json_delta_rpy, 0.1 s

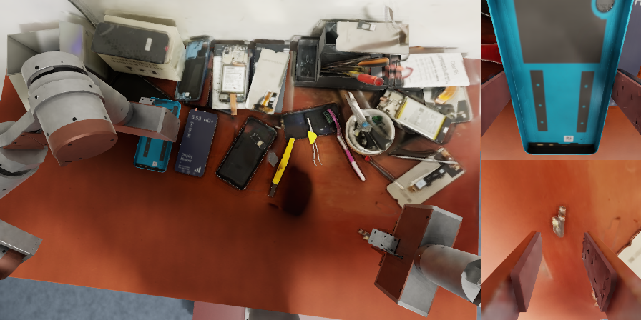R 325 -184 79, 0 0 -100, 95 -31 0, 30. L 509 310 84, 0 1 -100, -11 -99 -1, 76. Camera 399 61 661, 11 9 -99, 9 -99 -8

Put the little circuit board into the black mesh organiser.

{"right": {"position": {"x": 0.1, "y": -0.3, "z": -0.8}}, "left": {"grip": 0.84}}
